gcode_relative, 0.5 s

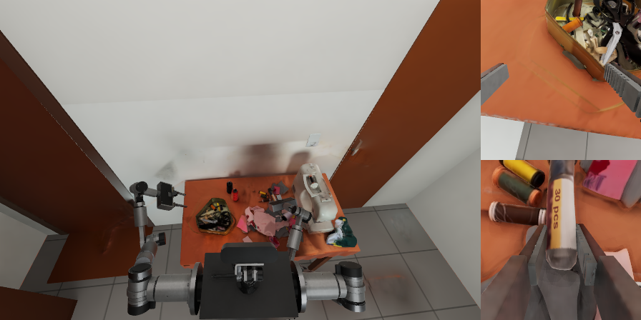R 561 -228 43, 62 18 -77, 27 -96 0, 22. L 509 364 152, 17 -66 -73, -97 -25 0, 79. Camera -113 31 1274, 65 -2 -76, -1 -100 1

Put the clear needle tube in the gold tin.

T1 G91 G1 X-8.3 Y-3.0 Z24.7 A0.0 B0.0 C0.0 S9.4
T2 G91 G1 X0.0 Y0.0 Z0.0 A0.0 B0.0 C0.0 S79.5
